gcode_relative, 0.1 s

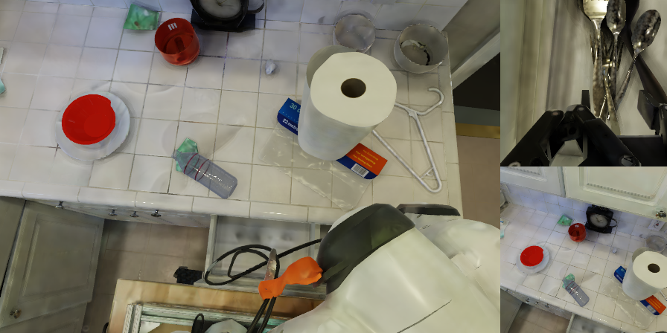R 234 -417 -96, -1 18 -98, 99 15 2, 52. Camera 227 -34 860, 26 3 -97, 10 -100 0

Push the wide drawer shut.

G91 G1 X-4.8 Y3.6 Z12.6 A-1.1 B-0.3 C3.2 S51.9
